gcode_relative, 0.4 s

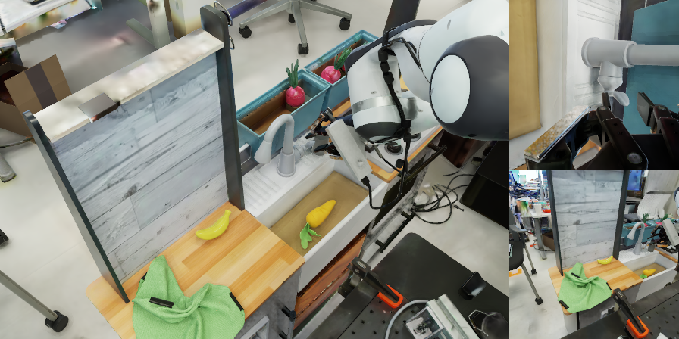R 665 -344 96, 68 17 -71, 71 11 70, 34. Camera 182 290 910, 48 -43 -76, -67 -74 0

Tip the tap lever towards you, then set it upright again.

G91 G1 X13.2 Y1.3 Z7.0 A0.0 B0.0 C0.0 S33.5
